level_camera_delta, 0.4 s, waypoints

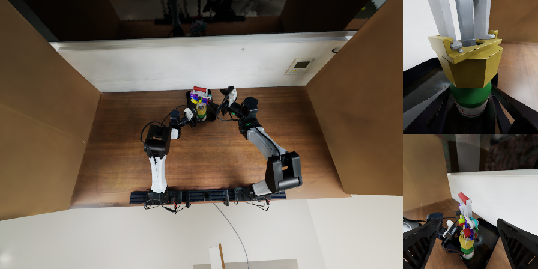R 66 605 439, -75 4 66, 66 3 75, 96. L -26 839 472, 83 18 52, 53 1 -85, 66. Camera 910, -1 93 37, 100 1 0

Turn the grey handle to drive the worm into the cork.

R504495508504457498501 L500500500500500500459
